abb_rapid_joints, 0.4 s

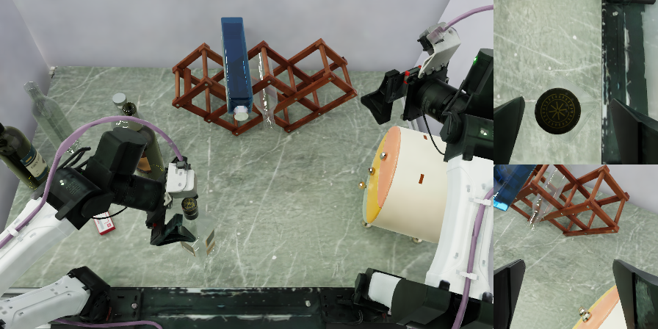R joints -16 69 89 -46 -41 -18, 324 -294 387, 84 44 -32, 46 -89 -1, 87. L joints -37 55 56 -46 44 32, 130 78 235, 0 -86 -51, -100 -2 4, 87. Camera -180 -4 949, 51 -3 -86, -1 -100 3
T_ROB_R: MoveAbsJ [-16.3,69.3,88.9,-46.3,-41.3,-17.8], vmax, fine, tool0;
T_ROB_R: g_MoveTo 86.6;
T_ROB_L: MoveAbsJ [-36.8,55.4,56.4,-46.2,43.6,31.6], vmax, fine, tool0;
T_ROB_L: g_MoveTo 86.6;

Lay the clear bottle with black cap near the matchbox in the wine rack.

T_ROB_L: MoveAbsJ [-38.5,55.0,54.1,-40.7,42.1,30.2], vmax, fine, tool0;
